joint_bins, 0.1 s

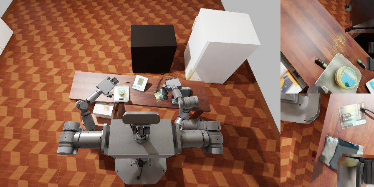R joints -73 113 -147 143 125 114 -4, 395 -231 219, -25 0 -97, -85 47 22, 123, tips -60 -29 152, -101 -167 146, -78 -189 142, -6 -90 64. L joints -87 -88 -113 129 -69 -70 -110, 458 248 168, 10 11 -99, 96 -26 6, 90, tips -59 64 140, -79 165 130, -58 193 129, -11 105 32. Camera -151 7 1247, 46 -1 -89, -1 -100 0

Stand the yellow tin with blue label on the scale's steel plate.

128 128 128 128 128 128 128 255 128 128 128 128 128 128 128 128 128 128 128 128 128 129 127 129 127 128 128 183 128 128 128 128 128 128 128 128 128 128 128 128
